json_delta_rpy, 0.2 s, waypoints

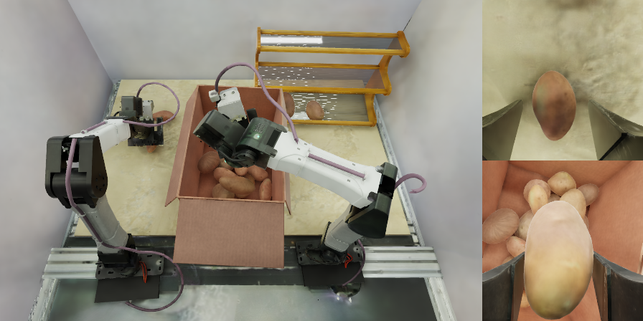R 270 -44 267, 80 -2 -60, 14 -97 22, 67. L 432 284 25, 50 -1 -87, -1 -100 1, 73. Camera -122 -17 859, 48 -4 -88, -6 -100 1

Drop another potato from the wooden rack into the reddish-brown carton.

{"right": {"position": {"x": -24.5, "y": -6.5, "z": -70.0}, "rotation": {"roll": -8.9, "pitch": 2.3, "yaw": -5.1}, "grip": 1.00}, "left": {"position": {"x": 1.0, "y": -0.1, "z": -4.7}, "rotation": {"roll": 0.3, "pitch": -0.1, "yaw": -0.2}, "grip": 0.36}}
